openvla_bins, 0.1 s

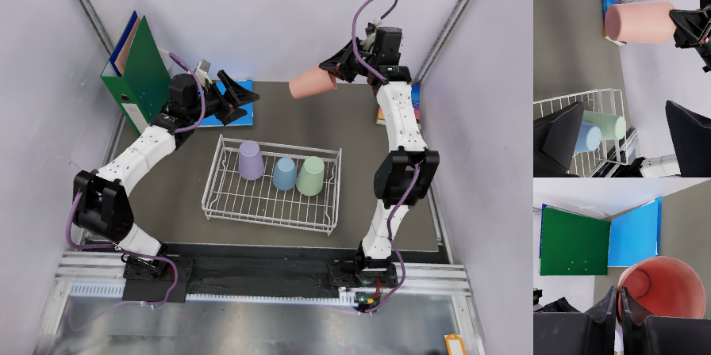R 168 -327 900, -58 -48 66, 58 34 74, 5. L -53 -207 871, 74 -43 51, 42 -29 -86, 85. Camera 970, 0 -47 -88

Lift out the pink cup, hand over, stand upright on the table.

134 125 141 129 146 117 0 128 134 130 133 115 141 255
